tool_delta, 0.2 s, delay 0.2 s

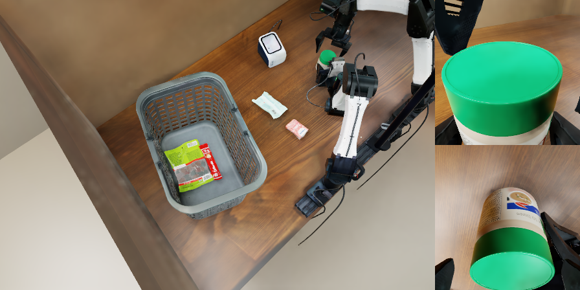R 460 1101 989, -13 97 -23, 85 -1 -52, 91. L 461 1152 971, -8 13 99, 100 1 8, 65. Camera 1190, 0 89 46, 100 0 0

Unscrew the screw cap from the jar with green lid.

R499503502499500500499 L500500500500500500459
